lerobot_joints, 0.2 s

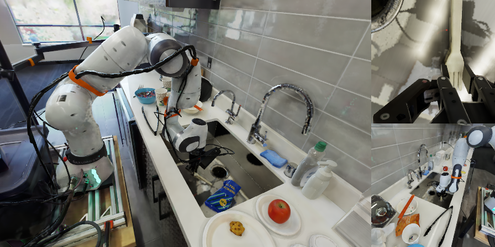R joints -5 50 0 -129 -19 180 -104, 463 -9 13, 1 0 -100, -88 -47 0, 24. Camera 120 -614 810, 34 75 -56, 92 -38 5
{"j1.pos": -4.7, "j2.pos": 50.0, "j3.pos": 0.3, "j4.pos": -129.3, "j5.pos": -19.3, "j6.pos": 180.2, "j7.pos": -103.9, "grip.pos": 28}

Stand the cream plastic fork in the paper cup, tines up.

{"j1.pos": -5.5, "j2.pos": 45.9, "j3.pos": 1.3, "j4.pos": -132.0, "j5.pos": -19.3, "j6.pos": 178.1, "j7.pos": -104.0, "grip.pos": 0}
